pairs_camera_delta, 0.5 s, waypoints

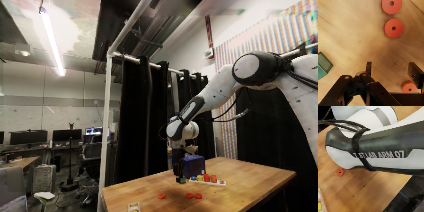R 115 404 714, 4 99 -16, -39 -13 -91, 55. Camera 379, -5 -99 14

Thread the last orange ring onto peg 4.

position x=-102 y=+24 z=-28 rotation rx=+0.7 ry=+0.7 rz=-1.3 grip=-1
